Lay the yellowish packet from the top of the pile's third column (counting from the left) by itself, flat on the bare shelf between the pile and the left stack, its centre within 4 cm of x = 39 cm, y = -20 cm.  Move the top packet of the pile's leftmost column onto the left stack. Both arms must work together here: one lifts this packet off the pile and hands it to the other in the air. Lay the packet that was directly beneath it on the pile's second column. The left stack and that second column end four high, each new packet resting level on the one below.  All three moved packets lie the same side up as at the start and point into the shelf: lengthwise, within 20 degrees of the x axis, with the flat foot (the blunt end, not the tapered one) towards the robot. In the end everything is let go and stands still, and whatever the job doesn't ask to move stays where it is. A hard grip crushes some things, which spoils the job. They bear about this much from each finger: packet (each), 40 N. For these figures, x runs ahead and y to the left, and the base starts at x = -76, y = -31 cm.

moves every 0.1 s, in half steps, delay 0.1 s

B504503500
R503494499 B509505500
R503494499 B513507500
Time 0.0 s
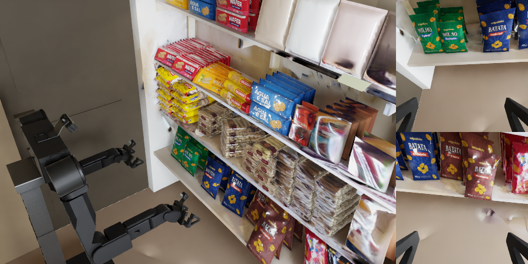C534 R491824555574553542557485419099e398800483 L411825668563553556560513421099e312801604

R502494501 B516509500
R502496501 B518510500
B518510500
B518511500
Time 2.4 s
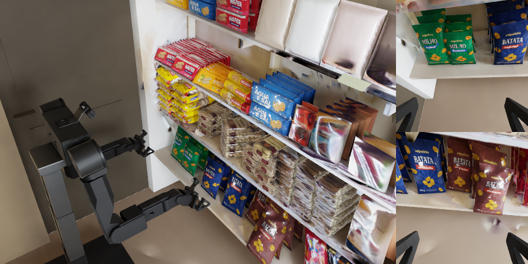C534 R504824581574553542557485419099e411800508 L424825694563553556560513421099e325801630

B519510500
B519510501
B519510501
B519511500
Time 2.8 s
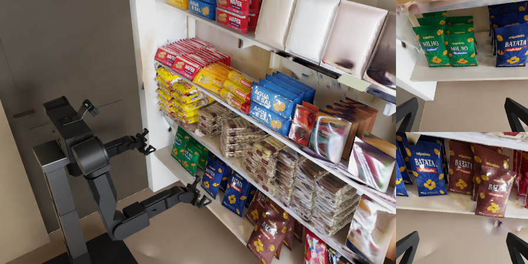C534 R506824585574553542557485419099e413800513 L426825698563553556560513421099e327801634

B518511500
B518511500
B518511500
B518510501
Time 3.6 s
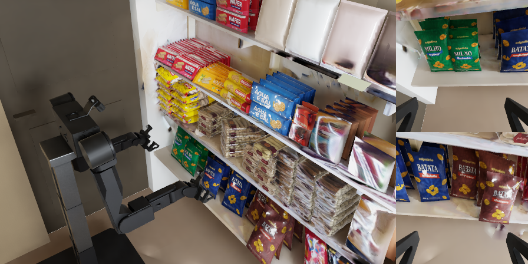C534 R511824594574553542557485419099e418800521 L430825707563553557560513421099e332801643

B519511500
B519511500
B518511500
B518510501
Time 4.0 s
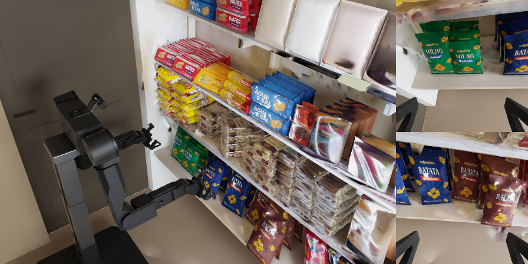C534 R513824599574553542557485419099e420800526 L433825712563553557560513421099e334801647

B518510501
B518510500
B518510500
B518511501
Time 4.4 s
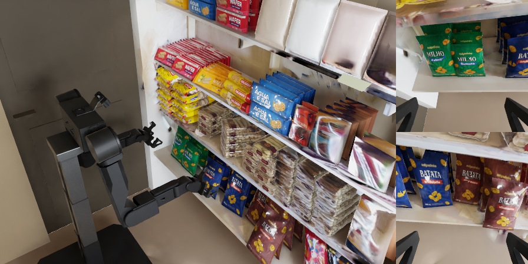C534 R515824602574553542557485419099e422800530 L435825715563553557560513421099e336801651

B519511500
B519511500
B519511500
B519510501
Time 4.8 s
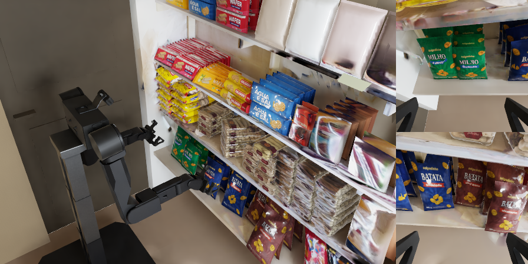C534 R517824608574553542557485419099e424800535 L437825720563553557560513421099e338801656

B518510501
B518510501
B518510500
B518511500
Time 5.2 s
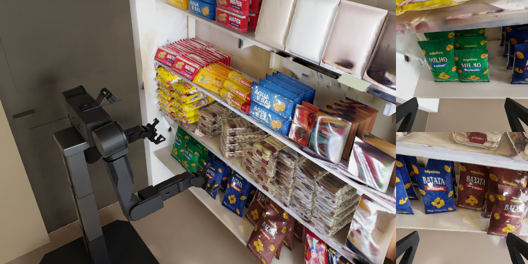C534 R520824612574553542557485419099e427800539 L439825725563553557560513421099e341801660

B518511500
B519511500
B519510500
B519510501
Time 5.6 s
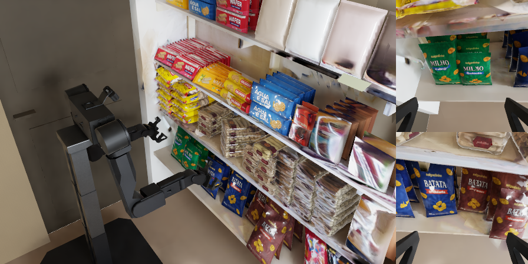C534 R522824616574553542557485419099e429800544 L441825729563553557560513421099e343801665

B519510501
B518511500
B518511500
B518511500
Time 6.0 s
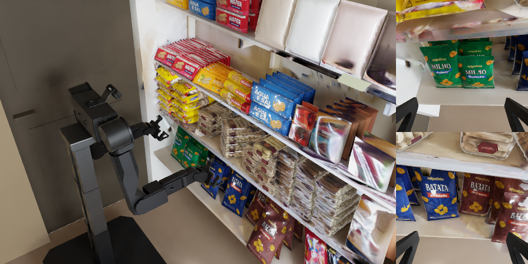C534 R524824621574553542557485419099e431800548 L444825734563553557560513421099e345801669

B518510501
B518510500
B518510500
B518510500
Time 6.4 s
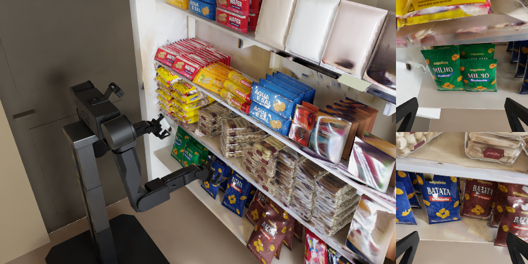C534 R526824625574553542557485419099e433800553 L446825738563553557560513421099e347801674

B519511501
B519511501
B514508500
B510506500
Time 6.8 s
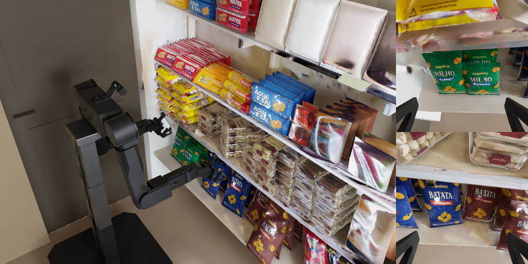C534 R528824630574553542557485419099e435800557 L448825743563553557560513421099e349801678

B506503500
hold
hold
hold
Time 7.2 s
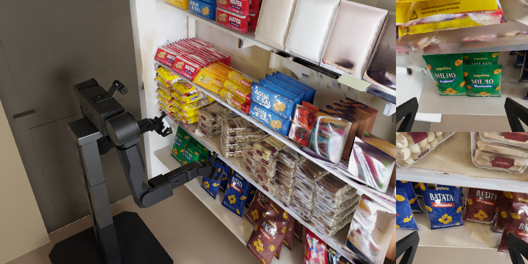C534 R529824631574553542557485419099e436800558 L448825744563553557560513421099e350801679

hold
R500498500506502502500 L501494496495500497500
R501494498512504504500 L502486490490500490500
R501490496523510509500 L505470482481498482500
R501484496532514510500 L508456474476496476500
R497480498536514511500 L511452466473496472500
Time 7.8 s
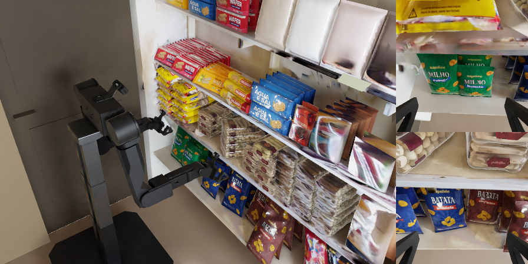C534 R530822630574550545553498415099e435800559 L450821741567554551562497421099e350801677

R495482497536514511500 L509454462472496471500
R497482493536514511500 L504456466473496472495
R496482495535514512500 L506454467472496471495
R495480494535516512500 L506454467471496472500
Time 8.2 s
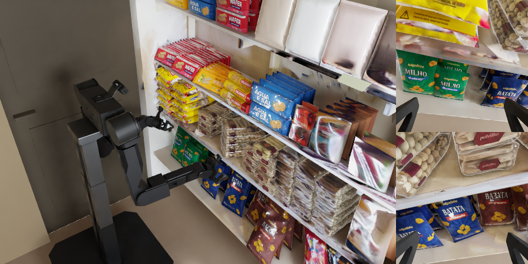C534 R531819629574545550544524414099e430802563 L452813735577549541559468426095e352803671

R497480493536516511500 L506452467472496473500
R497480493536514511500 L506452467473496472500
R496484492535514512500 L506454467472496471500
R499480492536516511500 L504456466471496472500e501502474
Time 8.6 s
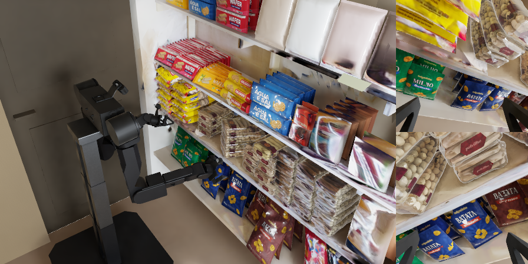C534 R531815628576538553533548419099e426803567 L454805728585541532551443436095e355804665

R496480495536516511500 L503456468472494473500e498502479
R499478494536516511500e483502517 L504456466476498476500
R501474496536514511500e488502514 L508454464472498473496
R501474496533512508500 L509454462469496471494
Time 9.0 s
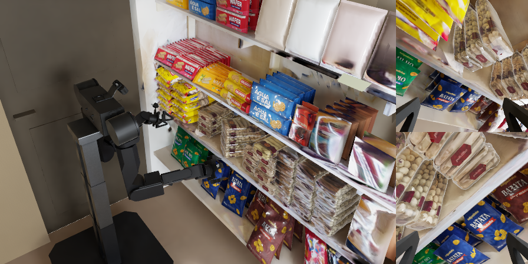C534 R531812627578531554520570431099e421804572 L456797722591532526541422452093e356804660

R500478493536516511500 L506452467472496471500e499500477
R500478497538516512500 L503452471473496472500e488500489
R502472497536516511500e491500516 L502458465477500477500
R508466496538516509500e497500508 L503456468474498475500
